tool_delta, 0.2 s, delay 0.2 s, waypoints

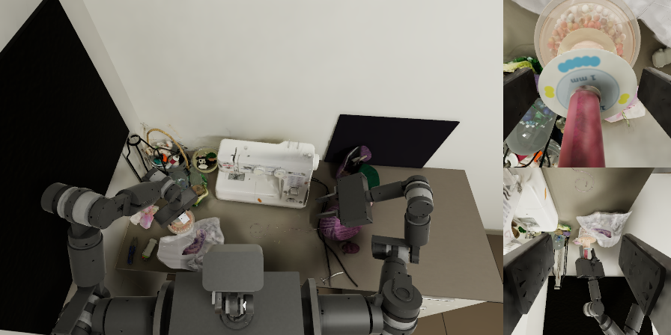R 230 939 427, -77 64 6, -8 0 -100, 48. L -286 1097 469, -18 97 18, -71 0 -71, 77. Camera 1230, 0 85 53, 100 0 0

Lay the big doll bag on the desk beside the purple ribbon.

R499499500500500500499 L501500493499500500508
